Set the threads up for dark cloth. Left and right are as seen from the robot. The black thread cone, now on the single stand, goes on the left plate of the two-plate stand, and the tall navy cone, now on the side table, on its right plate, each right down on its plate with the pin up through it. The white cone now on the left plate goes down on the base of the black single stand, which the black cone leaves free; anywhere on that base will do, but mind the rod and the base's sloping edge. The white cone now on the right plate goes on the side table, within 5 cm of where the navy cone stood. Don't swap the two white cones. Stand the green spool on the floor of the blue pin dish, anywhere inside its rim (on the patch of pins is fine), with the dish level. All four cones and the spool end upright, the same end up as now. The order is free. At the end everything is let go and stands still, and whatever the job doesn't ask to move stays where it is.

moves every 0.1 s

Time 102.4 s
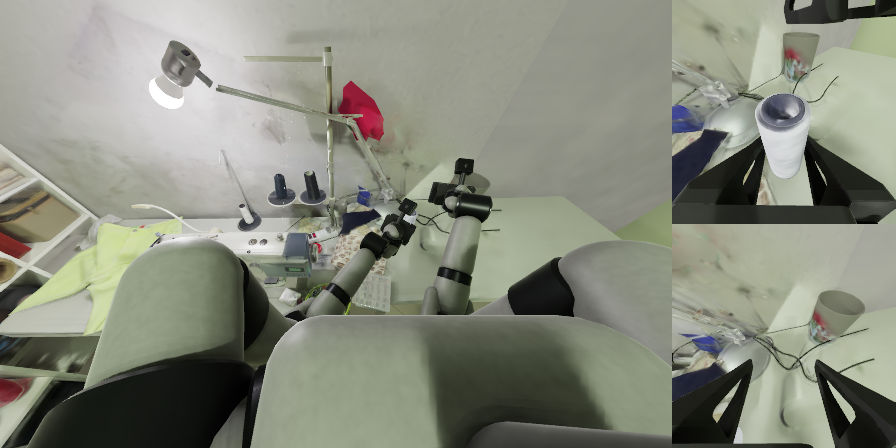C545 R595599390520544587597501478075e554603276 L567624373567537565570501428045e481602274

R519497499 L526503497
R518497500501501500500 L525502499502501500490
R521498499502502500500 L531504498502502500490
R528499497502503499500 L539508494501504500490
R517498499 L526502497
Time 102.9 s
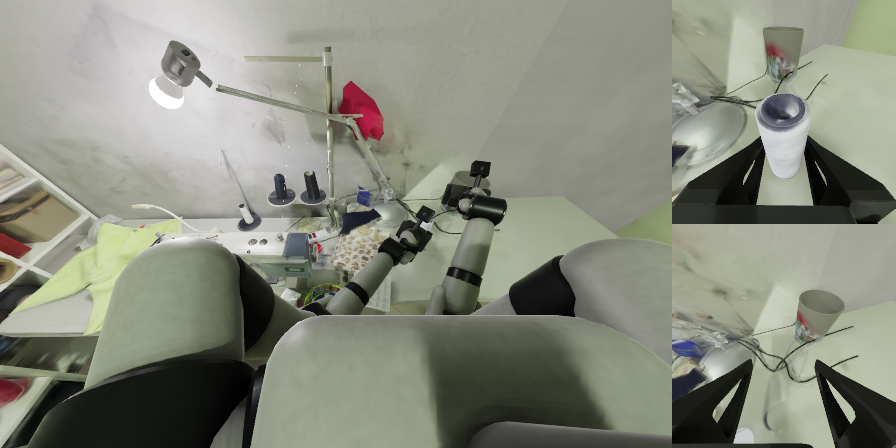C545 R606600388525544586596500473075e557603276 L581630371570537562566501425045e490599277

R522497499501502500500 L523501499
R530497499502503500500 L525504499502501500490
R529497498502504499500 L522505498
R526497498501503499500 L513506500
R527497499502503500500 L509506502501501500490
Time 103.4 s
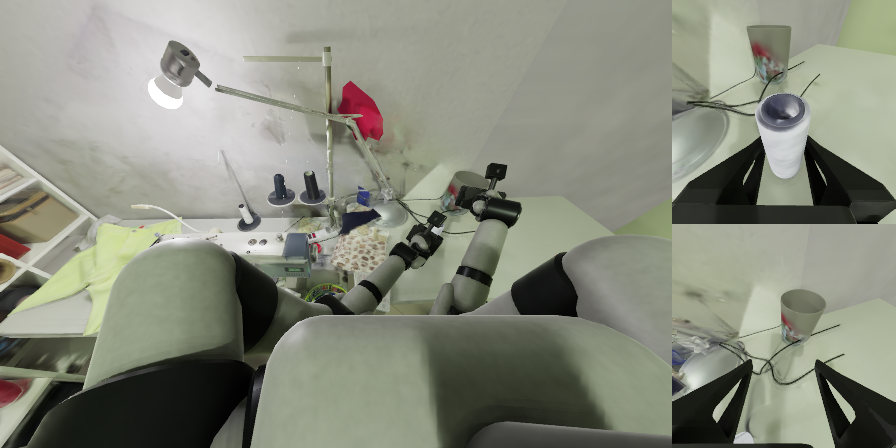C545 R619601386530543585594501467075e560602278 L590633369571536561564501423045e496596280

R529495497502503499500 L507507502
R522497499501502499500e513496501 L504507501
R518497501e513496501 L504504502
R519495499501502499500 L502504503
R516495499 L502505502
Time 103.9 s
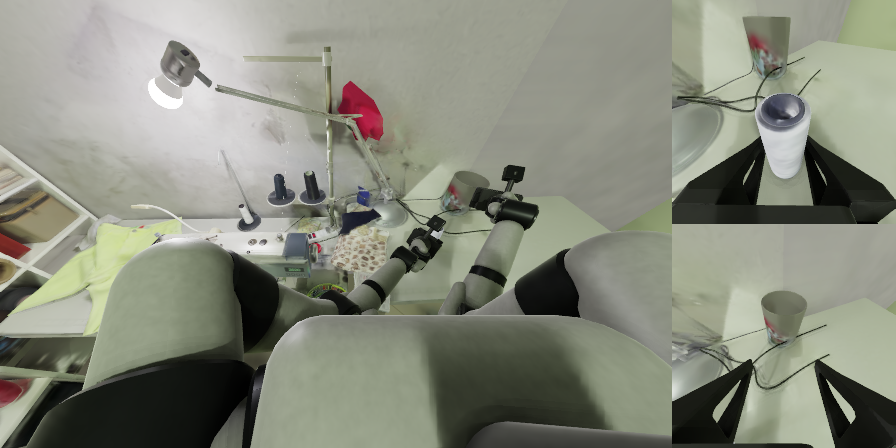C545 R630601385533543584593500463075e564601278 L592638369571536560564501423045e499594282

R509496501502501500500 L502502501
R509496501 L502502501
R508497501 L502502502
R508496501501501500500 L501505502
R508495500 L501504502
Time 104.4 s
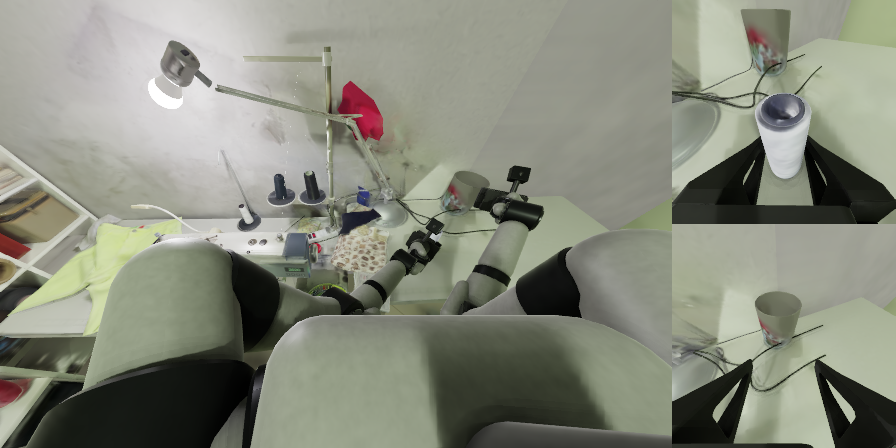C545 R633602384535542584592500462075e565600279 L592641369571536561564501424045e500593282

R508495501 L502503502
R506496501 L502501501
R503496501
R501496502
R501496502
R501496502
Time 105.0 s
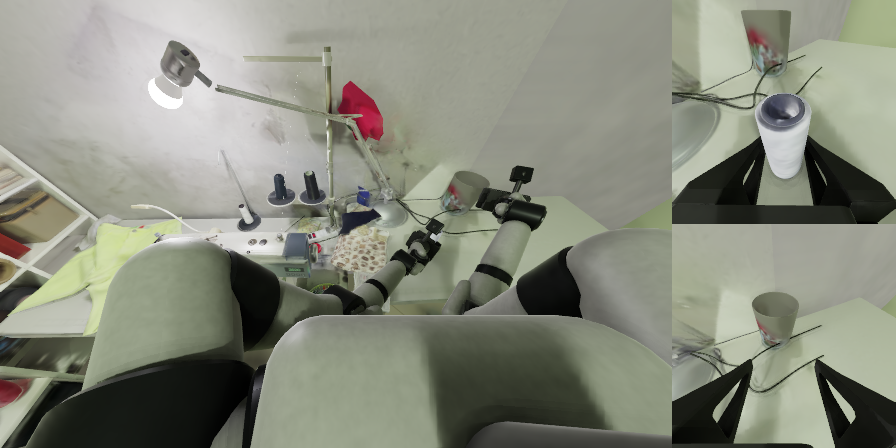C545 R635602384535542584592500462075e566600279 L592642370571535561564502424045e501592283

R501496502
R501497501
R500498500
hold
hold
L500500500500500500537
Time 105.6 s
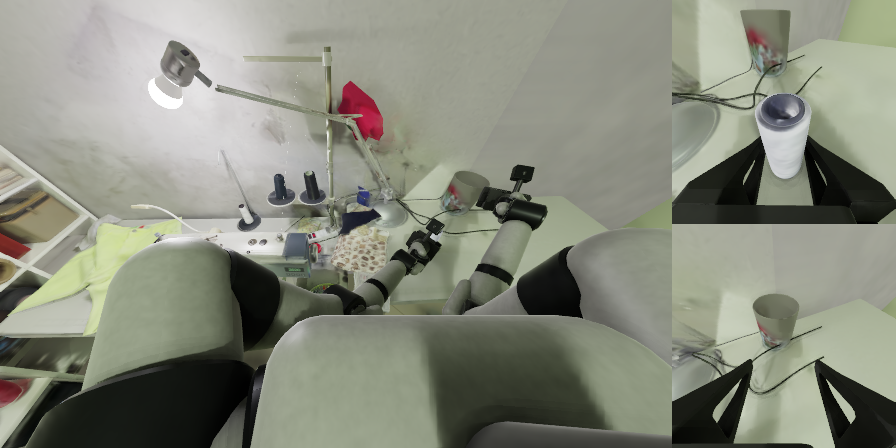C545 R635601384535541584592500462075e566599280 L592642370571535561564502423046e501592283

L500499500500500500537
L500499500500500500534
L500497501501500500514
L500497501
L500497501
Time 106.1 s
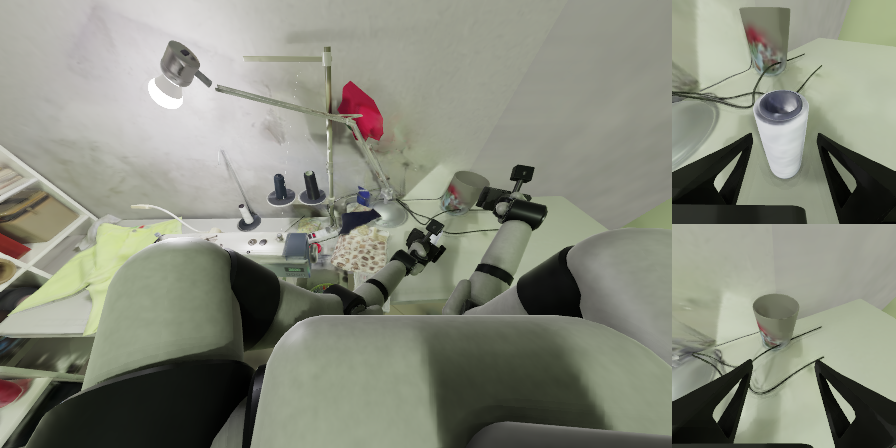C545 R635601384535541584592501462075e566599280 L592642370571536560564502423080e500592283

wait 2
L491494493
L483489486
L474482478
L468481473
L470470475
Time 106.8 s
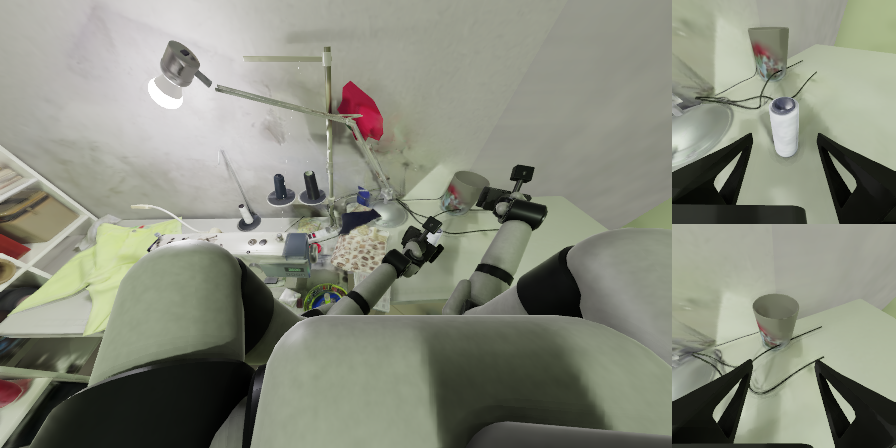C545 R635601384535541584592501462075e566599280 L583630362572534561564503423080e487601274

L475464479
L482469485
L488478488
L493494492
L498500495
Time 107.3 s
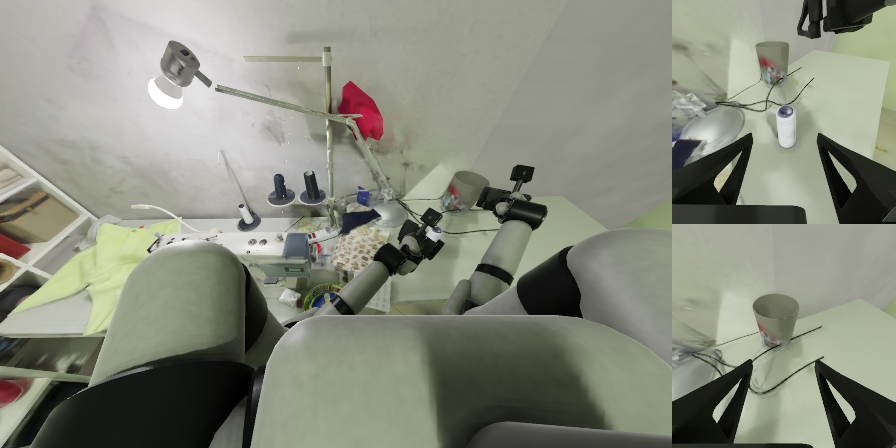C545 R635601384535541584592501462075e566599280 L576618357571534561564504423080e479603270

L500502498
L500501498
L500501498
L500501498
hold
hold
